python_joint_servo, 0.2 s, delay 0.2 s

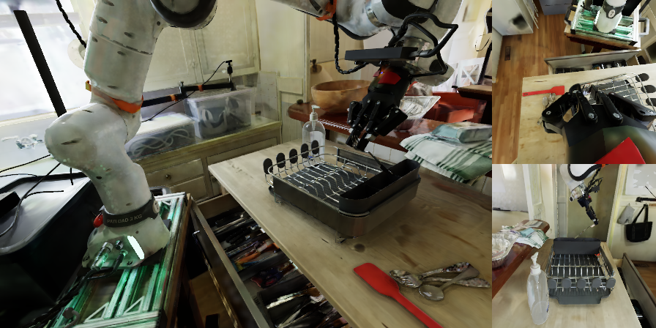R joints -6 32 5 -76 -13 75 -15, 556 -77 281, -55 -15 -82, -24 97 -2, 25. Camera 274 -554 494, 6 90 -43, 99 -12 -11
arm.servo_j([-0.110, 0.554, 0.087, -1.325, -0.221, 1.315, -0.257])
arm.gripper.move(0.025)

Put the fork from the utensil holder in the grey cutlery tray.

arm.servo_j([-0.111, 0.558, 0.087, -1.297, -0.219, 1.275, -0.285])
arm.gripper.move(0.000)
